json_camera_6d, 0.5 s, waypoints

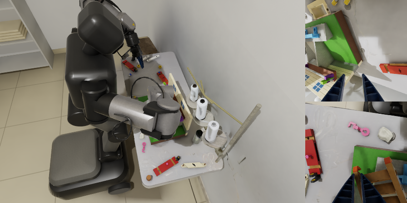R 21 164 1058, -6 76 65, -41 -61 68, 9. L -71 -251 1298, 31 90 30, 12 -35 93, 26. Camera 1085, 0 -59 -80
{"right": {"position": [0.021, 0.164, 1.058], "rotation": [-0.910, 0.224, -0.350, -0.411, -0.610, 0.677], "gripper": 0.009}, "left": {"position": [-0.071, -0.251, 1.298], "rotation": [-0.943, 0.256, 0.214, 0.116, -0.350, 0.929], "gripper": 0.026}}

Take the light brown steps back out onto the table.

{"right": {"position": [0.006, 0.304, 1.010], "rotation": [-0.801, 0.232, -0.552, -0.599, -0.299, 0.743], "gripper": 0.000}, "left": {"position": [-0.071, -0.251, 1.297], "rotation": [-0.943, 0.256, 0.214, 0.116, -0.349, 0.930], "gripper": 0.026}}
